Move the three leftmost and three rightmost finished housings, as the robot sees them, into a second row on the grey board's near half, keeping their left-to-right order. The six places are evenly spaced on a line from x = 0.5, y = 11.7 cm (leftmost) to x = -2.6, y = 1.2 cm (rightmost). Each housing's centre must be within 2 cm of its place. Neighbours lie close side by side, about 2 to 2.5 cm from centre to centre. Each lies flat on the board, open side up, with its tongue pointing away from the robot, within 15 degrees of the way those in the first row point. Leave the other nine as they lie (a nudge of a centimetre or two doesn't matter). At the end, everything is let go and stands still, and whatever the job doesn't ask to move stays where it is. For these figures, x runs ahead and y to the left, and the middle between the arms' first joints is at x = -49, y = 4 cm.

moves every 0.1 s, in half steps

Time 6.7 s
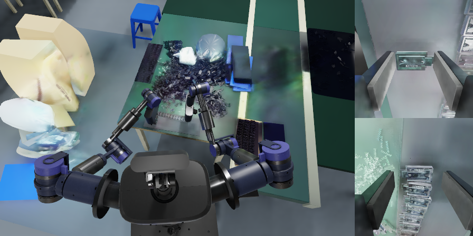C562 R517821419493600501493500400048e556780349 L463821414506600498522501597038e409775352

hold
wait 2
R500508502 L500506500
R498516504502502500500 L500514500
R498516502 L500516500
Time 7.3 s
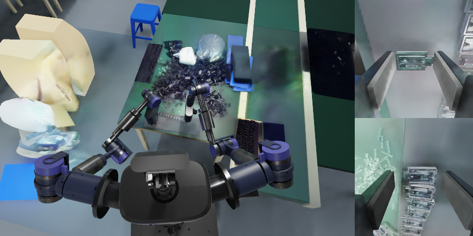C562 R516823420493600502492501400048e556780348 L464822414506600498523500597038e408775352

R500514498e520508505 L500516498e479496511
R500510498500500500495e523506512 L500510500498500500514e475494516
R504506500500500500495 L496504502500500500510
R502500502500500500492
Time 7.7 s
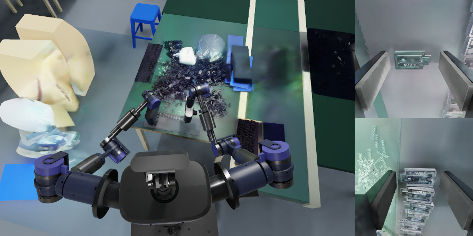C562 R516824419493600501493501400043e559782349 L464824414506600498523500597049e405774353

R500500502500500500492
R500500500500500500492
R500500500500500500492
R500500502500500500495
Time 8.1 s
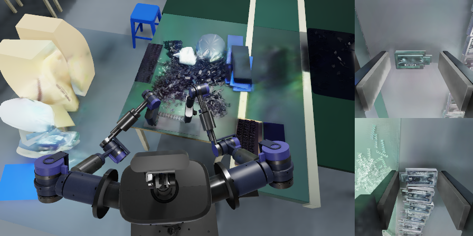C562 R516824419493600501492500400038e559781349 L464824414506600498523500597048e405774354

R500482502500500500495 L500482500
R500464500500500500506 L500466500
R471466486500506500500 L490466523
R440474472500510500500 L479474547500502500500e483462543
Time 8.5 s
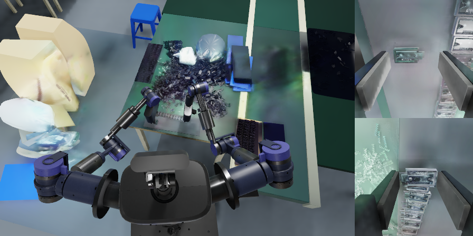C562 R513819418493600501489501401038e556780350 L462818417506600498523500597048e405771357

R418486461500512500500e465488488 L472486560e477458549
R409496458500516500500e465488488 L467494570500504502500
R418506463500514500500 L472502564
R424510465500510500500 L474508558
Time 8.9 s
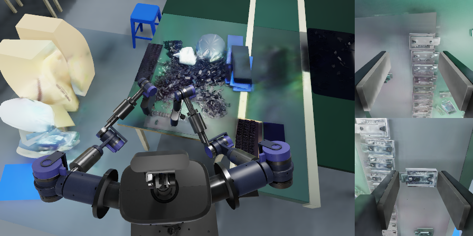C562 R495819410493600502478500403038e549777346 L456818430505600498525501597048e402764365

R457514479 L486514531
R488514493e519506513 L498514506
R500508500e523508518 L500508500
R504502502
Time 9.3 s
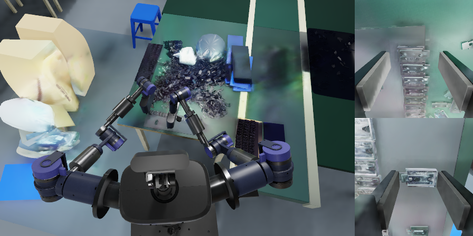C562 R491821408493600502476500403038e549777346 L454820433505600498524501597048e401763366

hold
hold
R502508498 L500510498
R504516494 L502518498
R502516494 L502518498
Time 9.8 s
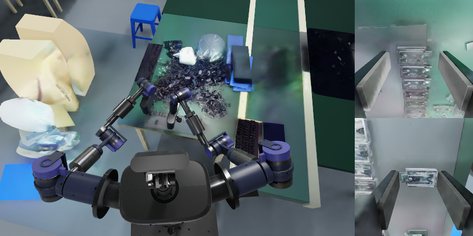C562 R492823407493600501476500403038e550778346 L455822432506600498525501597048e401763365

R500516498e521508513 L500516498
R500508500500500500514e525506520 L500510500500500498495
R504504502502500498510 L500504500500500498495
L500500500500498500492
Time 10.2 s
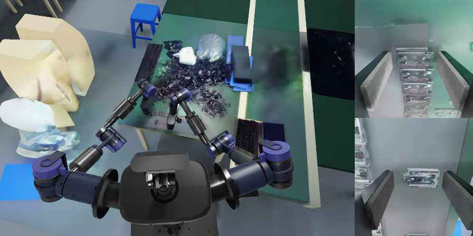C562 R492824407493600502477501403049e552779348 L455824432506600498525500597043e401764365

L500500500500498500492e492494505
L500500500500500500492e492494505
L498500500500500500492
L500500500500500500492
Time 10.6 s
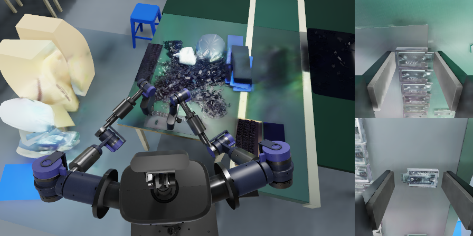C562 R492824407494600502477501403049e552779348 L455824432506600498524500597038e400764365

L500500500500500500495
L500500500500500500495
R500482500 L500482500500500500506
R500466500 L502464498
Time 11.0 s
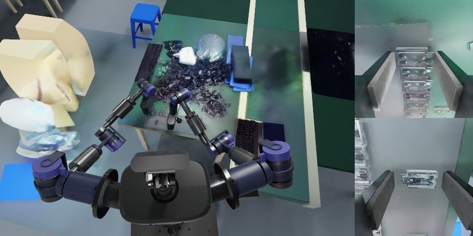C562 R492823407494600502477501403049e553779349 L455822432506600498525500597038e401764365

R523466516 L520466475
R546472533e536498538 L535474452
R563486544500500500500e551502543 L546488435
R573496549 L553498425
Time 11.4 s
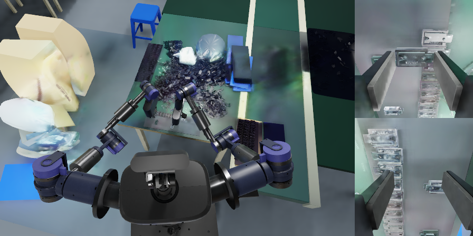C562 R500818412494600502477501403049e558778354 L461817424507600498524500597038e402766363

R567506544500498500500 L551508429
R560512538 L546514439e509518481
R533514520 L524516466e496506494
R510516507 L507518488
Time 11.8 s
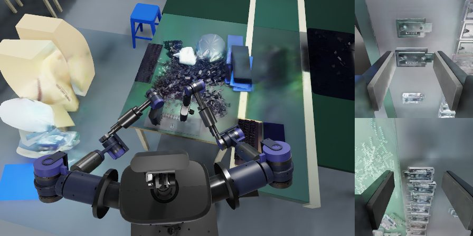C562 R512820420494600502477501403049e565779358 L471819412506600498525500597038e405770358

R500510500 L498510500
hold
hold
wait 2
R498508500 L498508500500498500500
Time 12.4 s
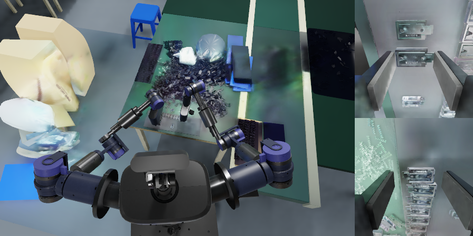C562 R512821420494600503477501403049e566780357 L470820412507600498524500597038e405770358

R496516500498498502500 L496516500500496502500
R498516498 L496518500
R500514500 L500516498
R500510500500498500495 L500510500500500500514e485496509
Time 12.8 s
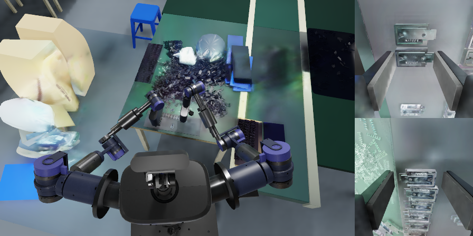C562 R511824420493600502479500402047e566780357 L470824411506600498523501597042e404771357

R500504500500500500495 L500504500500500500510e483492513
R500500500500500500492
R500500500500500500492
R500500500500500500492
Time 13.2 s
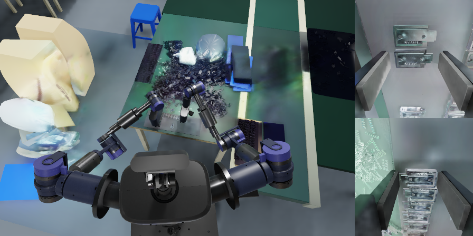C562 R511824420493600501479500402039e566780357 L470824412505600498523500597048e402770359

R500500500500500500492
R500500500500500500492
R500500500500500500495
R500482500500500500506 L500484500
